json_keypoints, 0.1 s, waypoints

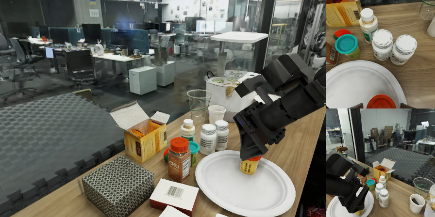R 457 -101 62, 66 -6 -75, -9 -100 0, 65. Camera 341 381 374, 59 -71 -39, -77 -63 -1
{"arm": {"points": [378.3, -94.0, 151.7, 461.1, -59.2, 61.6, 453.1, -143.6, 61.5]}}

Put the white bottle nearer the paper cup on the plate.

{"arm": {"points": [378.2, -95.8, 188.2, 460.7, -61.1, 97.8, 452.5, -145.4, 97.7]}}
